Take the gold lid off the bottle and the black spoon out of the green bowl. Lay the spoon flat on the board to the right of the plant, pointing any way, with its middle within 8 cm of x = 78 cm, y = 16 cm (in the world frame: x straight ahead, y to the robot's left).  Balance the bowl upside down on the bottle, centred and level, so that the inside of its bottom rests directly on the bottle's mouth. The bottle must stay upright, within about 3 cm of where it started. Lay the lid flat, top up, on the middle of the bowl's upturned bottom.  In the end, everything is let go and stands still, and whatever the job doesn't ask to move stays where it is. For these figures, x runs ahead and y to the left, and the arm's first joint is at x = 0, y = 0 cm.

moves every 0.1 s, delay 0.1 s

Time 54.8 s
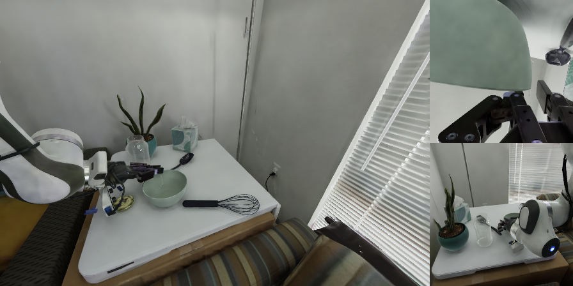C527 R455589367576530558436516575023e400462277

R502502500497500498500
R500501500497499498500
R500500500497499498500
hold
hold
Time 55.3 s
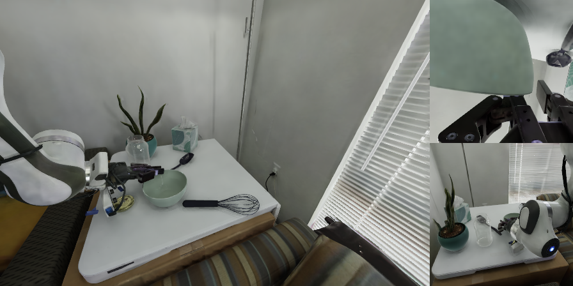C527 R456589367576530558436518574023e401463277

hold
hold
hold
hold
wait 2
R499501500500501500476
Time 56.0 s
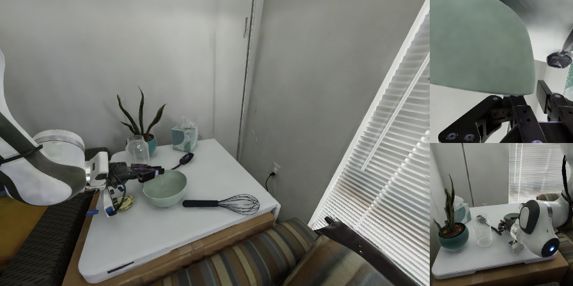C527 R456589367576530558436519574022e402463277

R499501500500501500476
R499501500500501500480
R500500500500501500489
R500500499500501500495
R500500499500501500495
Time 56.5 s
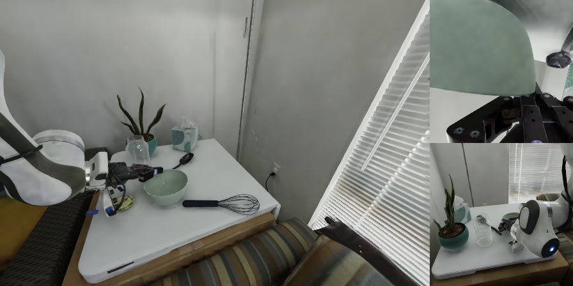C527 R456589367576530558436519574005e402463277

R500500499500501500495
hold
hold
hold
hold
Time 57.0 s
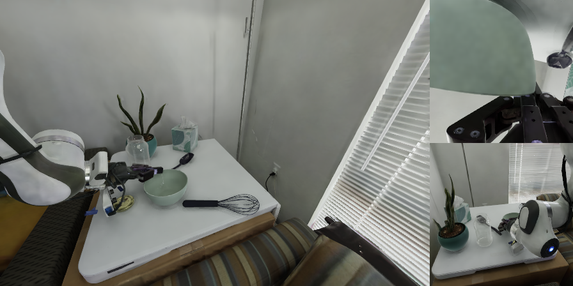C527 R456589367576530557436519575005e401462277

R500490500497499498495
R500479500494499496495
R499477500488498492495
R497477500483497488495
R494480500480496486495
R493483499478496485495
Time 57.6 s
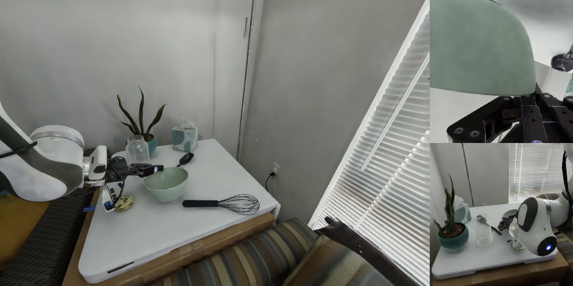C527 R456585367579530553439541568005e400461277

R494485499478496485495
R495485500478496484495
R496485500478496484495
R497484501478496483495
R497484501478496483495
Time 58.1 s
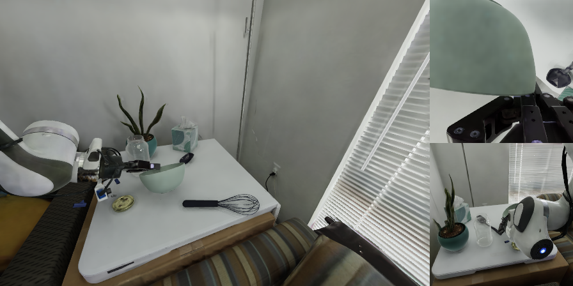C527 R453584366583530547446567551005e396461277

R497484501478496483495
R497485501478496482495
R497485501478496482495
R497485501478496482495
R497486501478496482495
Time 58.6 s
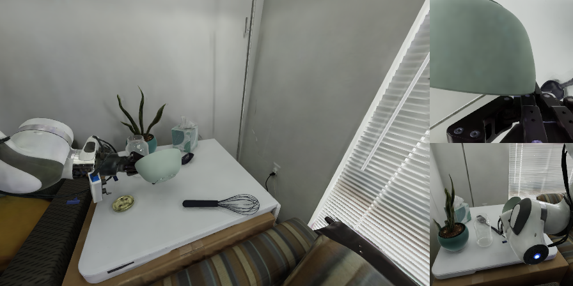C527 R452581365587527542460588526005e391461278

R497487501478496482495
R498487502478496482495
R498487502479496482495
R498486502479497482495
R498485502479497482495
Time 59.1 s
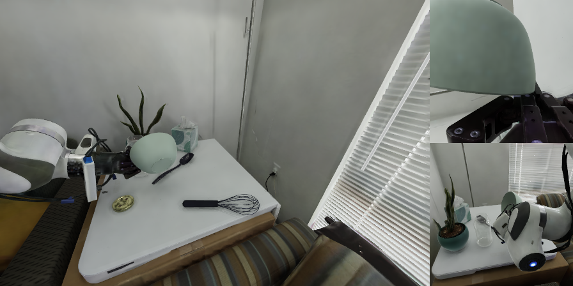C527 R450579364590521539479598496005e387462279

R497484503479496482495
R497483503479496482495
R497482503479496482495
R497481503479497482495
R496481503479496482495
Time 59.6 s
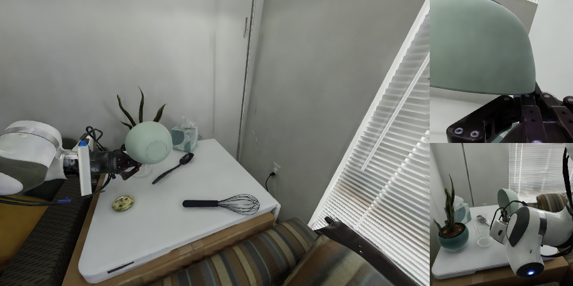C527 R448575364592513538502593463005e383463279

R496480504479496482495
R495480504479496482495
R495479503479497482495
R494479503479497482495
R494478503480496483495
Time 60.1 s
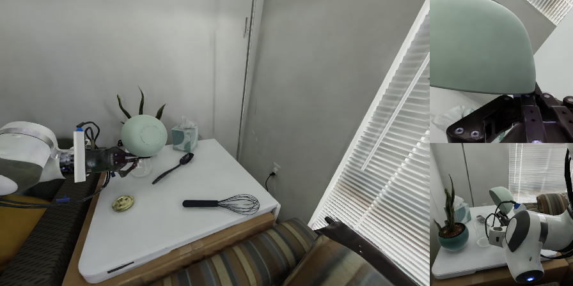C527 R446570365592505539522575438005e379463279

R493478504480496483495
R493478504480496483495
R492478504479496482495
R491478504479496482495
R490477505479495482495
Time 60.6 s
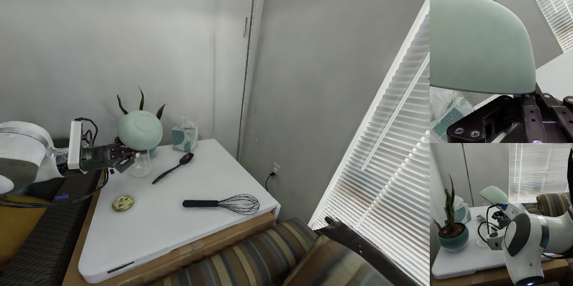C527 R444565366591498541537547420005e375463279

R490478506479495483495
R489478508479494483495
R490479508481494484495
R490480508484494485495
R491482507486494487495
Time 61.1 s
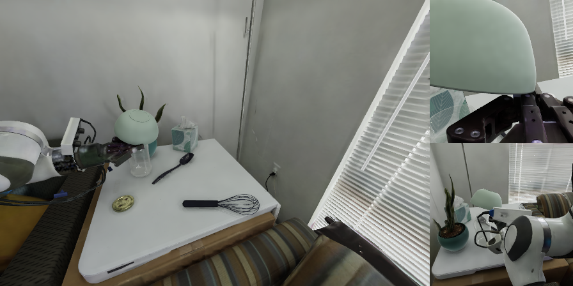C527 R441562369589494545545518413005e372463279

R492485507485494486495
R493487507482494485495
R496490505481493484495
R498493504480493483495
R499494503486494488495
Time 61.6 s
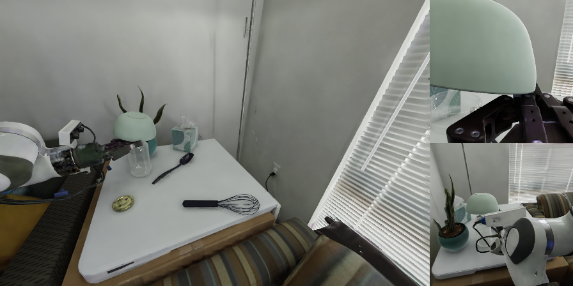C527 R439561370586490550549488413005e370463279

R499494502493495493495
R497493503498496497495
R497491504500496498495
R497491504501496499495
R497491503501496499495
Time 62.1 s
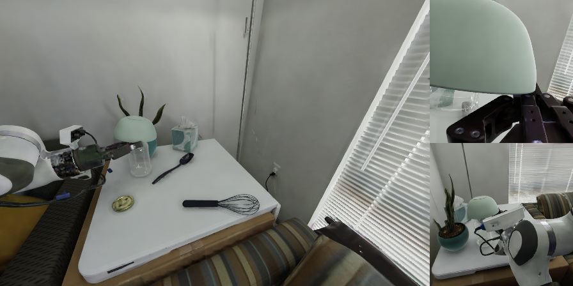C527 R439561370585489552549478415005e369464279

R498492502501496500495
R499494500501497501495
R499496499
R500497498
R500498498
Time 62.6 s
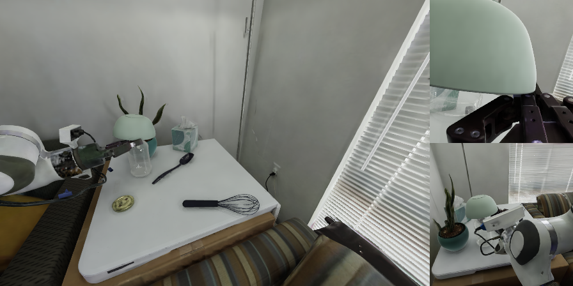C527 R439560371583488554551478417005e368463278

hold
hold
hold
hold
hold
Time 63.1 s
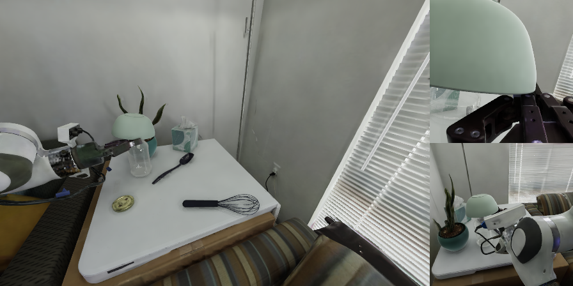C527 R439559370583489555552479417004e369462278

hold
R498516500501500501495
R495530498502500503495
R495531498502500503495
R494537499
R494537501501501501495
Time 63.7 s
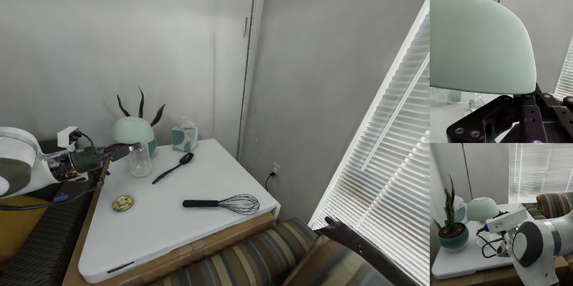C527 R437566369583492556554481418005e368465279

R495535503502502501495
R497530504502502501495
R498527503502503500495
R500523502502503500495
R501521502502504499495
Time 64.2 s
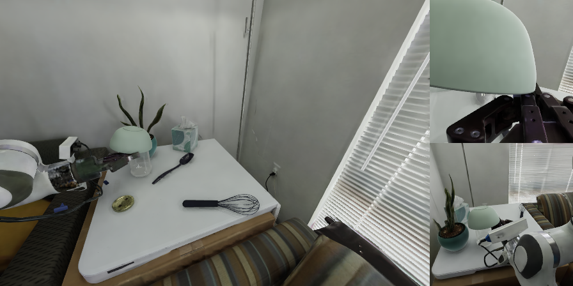C527 R435574369582493557555482419005e367470281

R501519501502504499495
R501517501503504499495
R501517501503504499495
R501516500503504499495
R501515500502504499495
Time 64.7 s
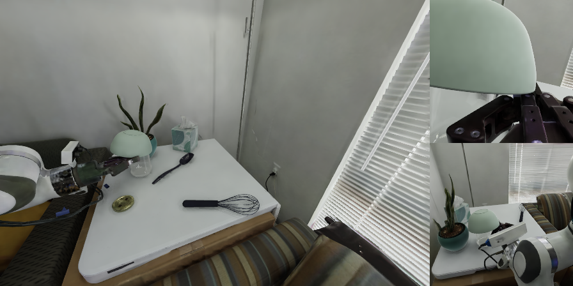C527 R434578369582494557556482419005e367473282

R502513499502504499495
R503510499502504498495
R503508499503504498495
R503507499503504499495
R503507499502504499495
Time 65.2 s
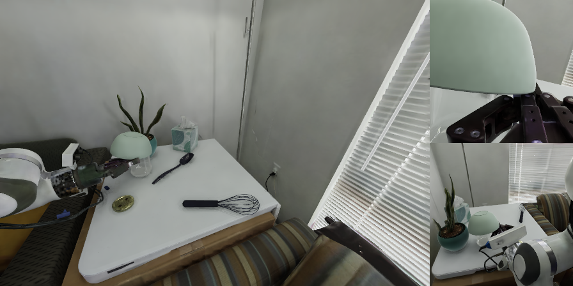C527 R434579369582493557556482419005e367475282

R503507499502504499495
R502507500502504499495
R502506500501503499495
R502503501
hold
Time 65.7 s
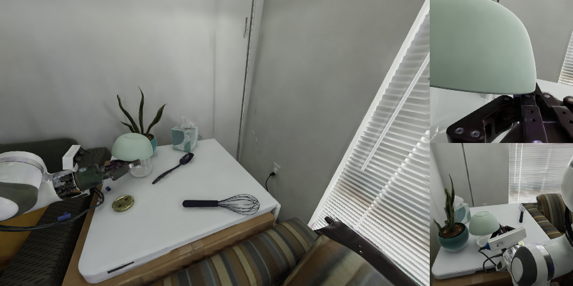C527 R435581369584491554553485416005e367478283

hold
hold
R499498500
R499498500
R499499499
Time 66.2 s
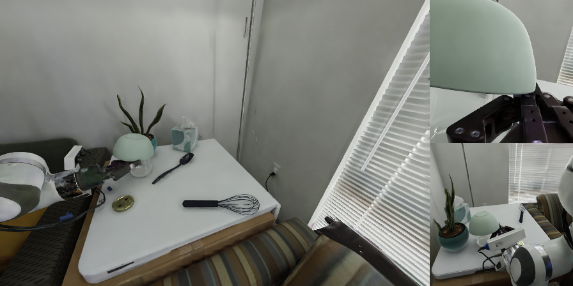C527 R435581369584491554552484416005e368478283

R499499499
hold
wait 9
R500499499500500500514
R500499499500500500507
R500499500500500500506
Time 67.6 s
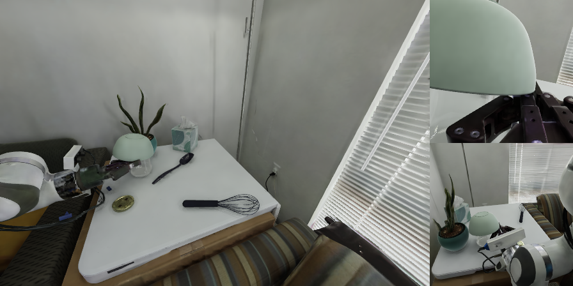C527 R435581369584491554552483416013e368478283

hold
hold
hold
hold
hold
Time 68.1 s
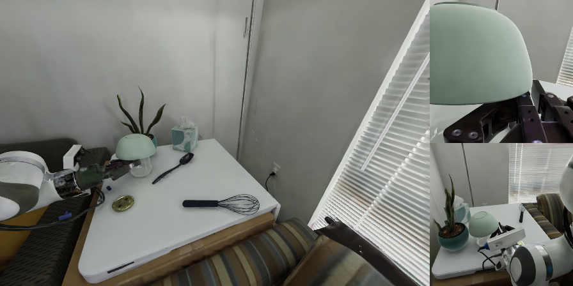C527 R435581369584491554552483416011e368477283

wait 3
R497507498498500503500
R494513495496500506500
R492517493494500508500
R491517492493500510500
R491510479492500512500
R492504467490501515500
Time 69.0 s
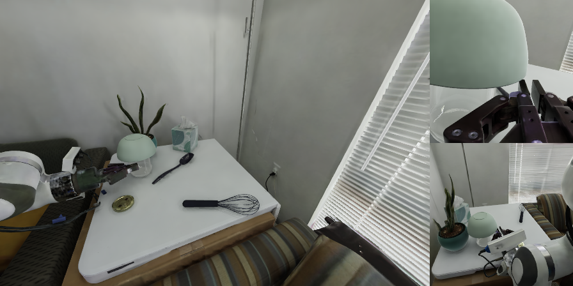C527 R431588366584505555555483418011e368473282

R496498468492501512500
R495493462492501514500
R494492458491500515500
R495494466493500513500
R497489475494502516500
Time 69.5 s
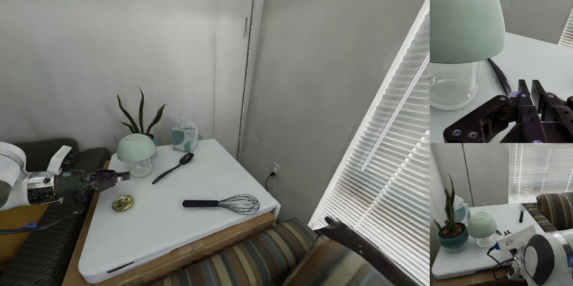C527 R429588353583523551556482419011e371461278

R498486484494504519500
R500483489494506522500
R502480490493508523500
R503480488493508523500
R503483486492508523500
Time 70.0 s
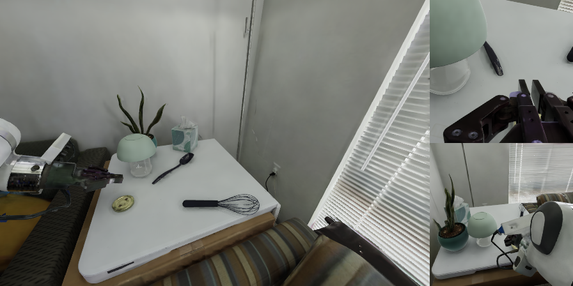C527 R427584348575552541553491415011e380447270

R504492484492508523500
R506499484492509523500
R507507487492509523500
R507512490492508523500
R507515493493508523511
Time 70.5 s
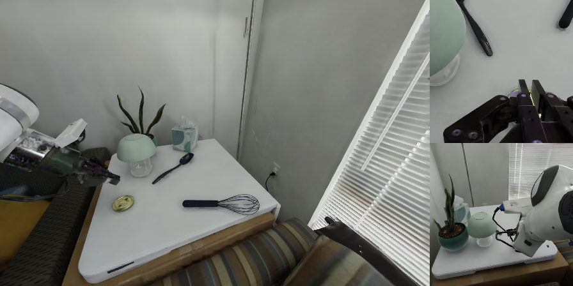C527 R428584343560575528545497411011e389440264

R507517497493508522511
R507517500493508522539
R506519503493508522531
R505521505493507523540
R505525506493507523540
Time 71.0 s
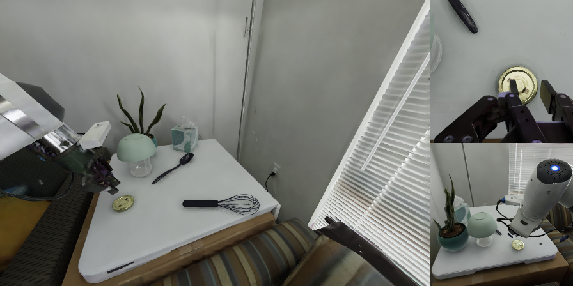C527 R428588339537592514534501406041e400440261

R504526507493506522540
R504526507494506520538
R504525507494505517529
R504524507494505515520
R503522507494505515512
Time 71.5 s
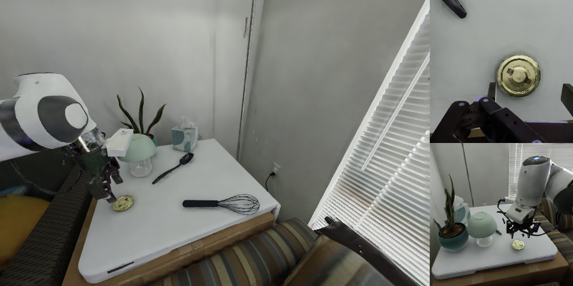C527 R428594339514599506526502403084e414444259

R502521507494505515500
R503519506495504512500
R504516506496503508500
R504514506497502505500
R503511506498501503500
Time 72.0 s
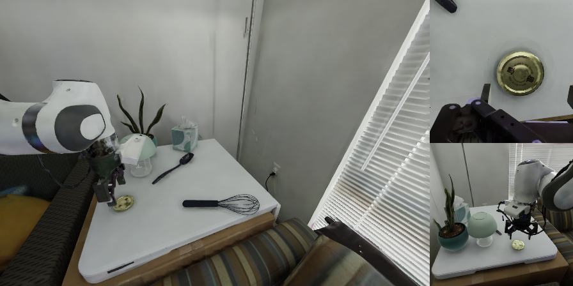C527 R428597340501600502521501402087e422449258

R502509505498500502500
R503509504
R504508503
R505508503
R504506503
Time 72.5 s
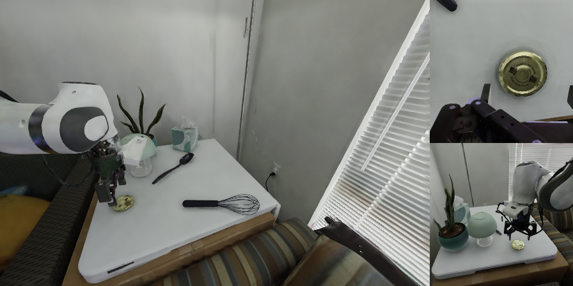C527 R428599340500600500522500402087e424451259

R502504502
hold
hold
R499498499
R500498499
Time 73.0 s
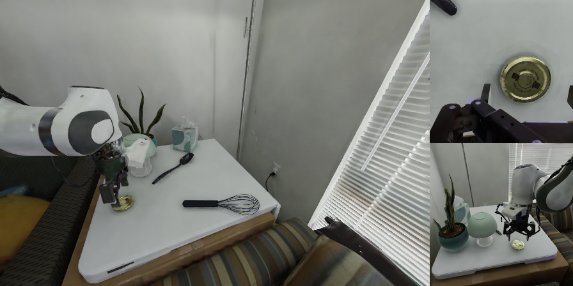C527 R429600341499600500521500402087e425452259

R500498498
R501498498
R501498498
R501498498
R501498498
R501498498
R501498498
R501498498
R500498498
R500498498
R500499498
R500500498
R499500498
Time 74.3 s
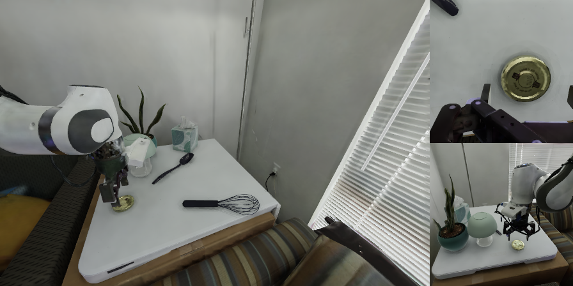C527 R429599341500600500522500402087e425452259

R499500498
hold
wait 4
R501508501
R501513501
R500518501
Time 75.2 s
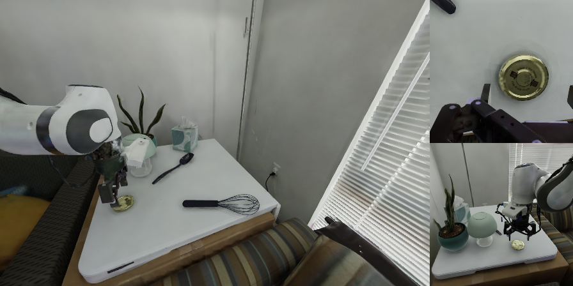C527 R429599340500600499522499402087e425452259

R499520503
R498520505
R497519507
R498519509
R499519510
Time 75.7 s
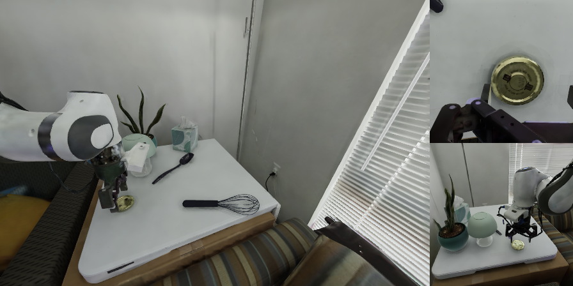C527 R429603338500600498522498402087e426454260

R499520511
R500518512
R500516513
R500513513
R500511513
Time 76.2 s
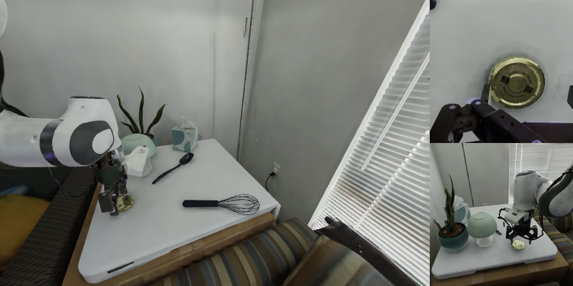C527 R428605338500600498522498402087e426455261

R500511513
R500511513
R500510511
R500508508
R501505504
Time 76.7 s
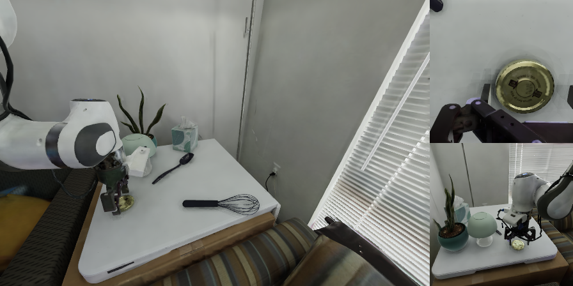C527 R428608340500600500522500402087e426457262

R501501502
hold
R500497499
R500497498
R500497498
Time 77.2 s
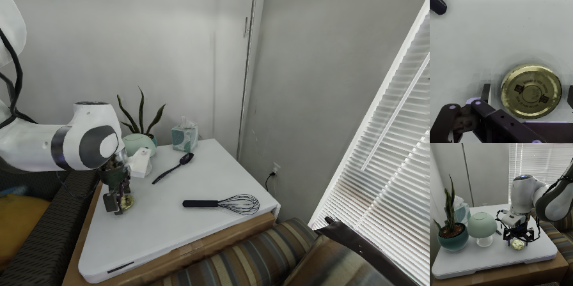C527 R429609341500600500521500402087e427459263

R499497498
R499497498
R499497498
R499497498
R499497498
R499497498
R499497498
R499498497
R499499497
R499499497
R499500498
hold
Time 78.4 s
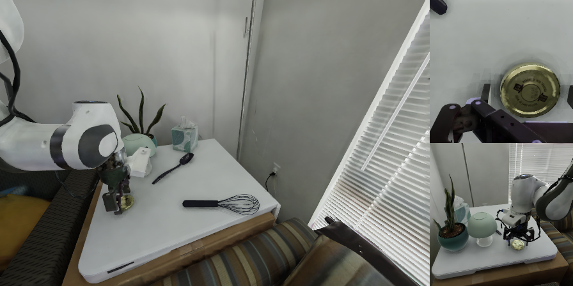C527 R429608341500600500522500402087e426458263

hold
hold
hold
R500500500500501500460
R500500500500501500460
R500500500500500500460
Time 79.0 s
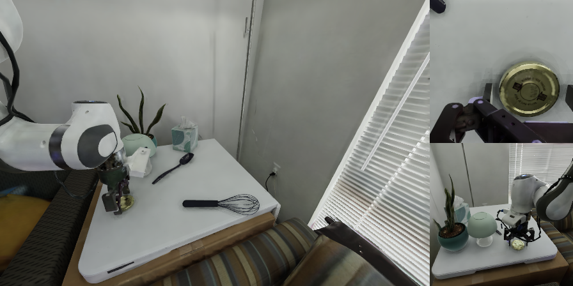C527 R428608341500600500521500402074e426458263

R500500500500500500460
R500500500500500500460
R500500499500500500460
R500500499500500500460
hold
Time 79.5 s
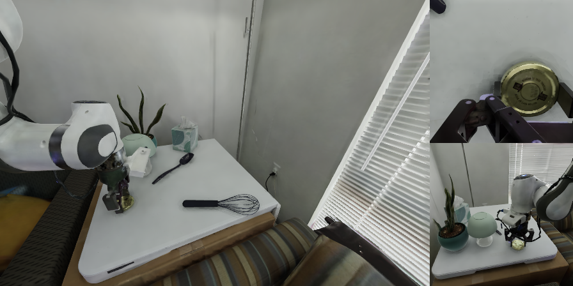C527 R428608341500600500521500402066e426456261

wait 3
R501483500
R501467500
R501445500
R502430498
R501421497
R500419496e476449466
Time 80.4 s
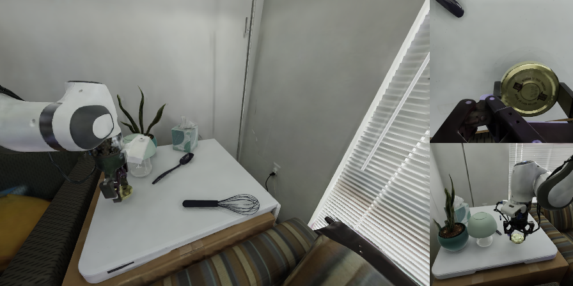C527 R429588343501600501520501402066e424447255

R498422503e473456473
R496425511
R493434529
R492443544
R493459554499498503490
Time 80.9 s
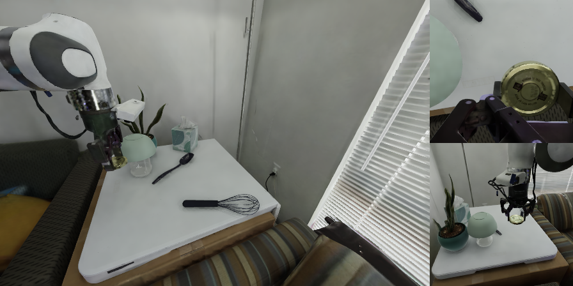C527 R428564347503600500520499402066e418437248

R493473558499499504490
R492484560499499505490
R493496548500499506490
R494501549500499506490
R496503550500499505490
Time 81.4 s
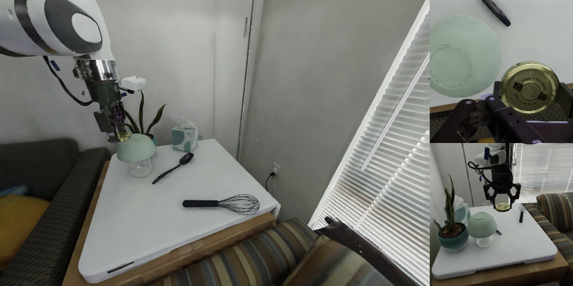C527 R427554362504600500520499402066e416440253

R496501552499499505490
R496501549499499504490
R497507544499499504490
R498512538500499503490
R500516533500499503490
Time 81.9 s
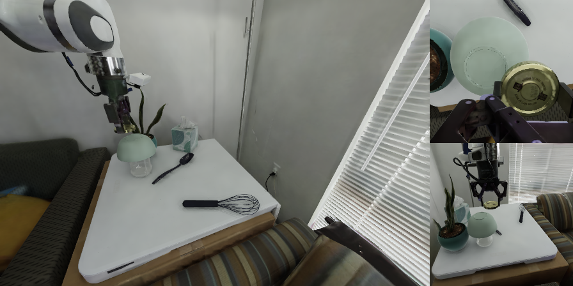C527 R425552374502600500520500402066e417447261

R501517529
R502515525
R502514523
R501512522
R501512521
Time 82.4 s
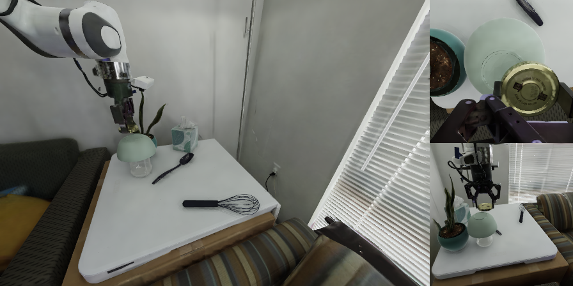C527 R425554380501600500519500402066e417452265

R501512520
R501511517
R501511514
R502510512
R502509510
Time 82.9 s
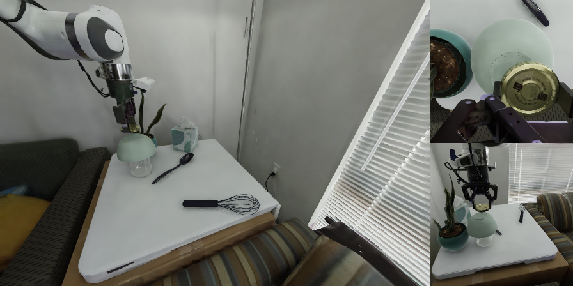C527 R425555383500600500519500402066e416456268

R502508510
R502508509
R501507510
R501503509
R502499507
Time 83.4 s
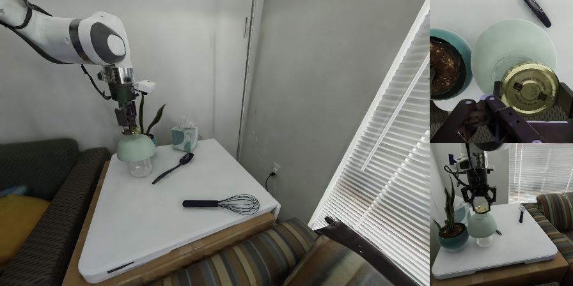C527 R425558384501600499521499402066e416458269

R502496504
R501495501
R500497499
R498499498
R498500497
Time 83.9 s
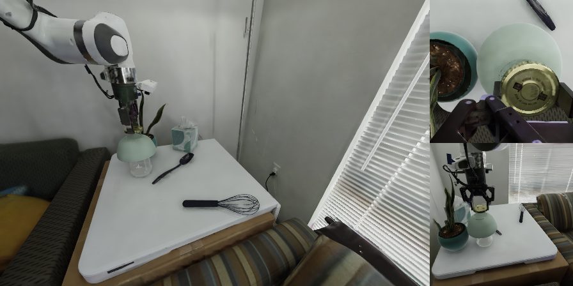C527 R425558386500600500521500402066e416460270

R498500497
R499500497
R499500497
R499500497
R500500497
R500500497
R500499497
R500499498
R500498498
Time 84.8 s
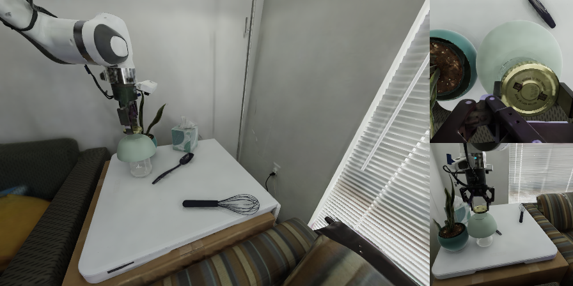C527 R425558385499600500521500402066e416459270

R501498499
R501498499
R501498499
hold
hold
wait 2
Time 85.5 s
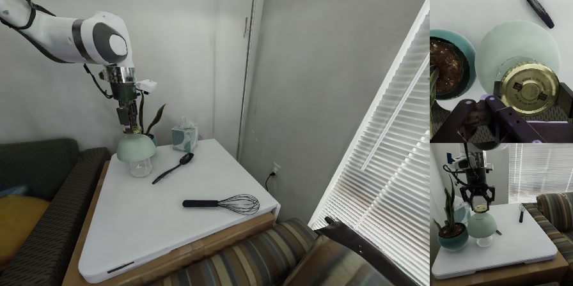C527 R425557385500600499521499402066e416459270

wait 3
R499505503
R498509504
R498512504
R498512505
R499513506
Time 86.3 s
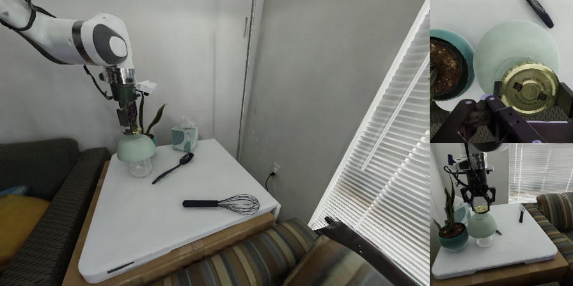C527 R425559384500600499521499402066e416459270

R499514506
R499515507
R498515507
R498515507
R498512507
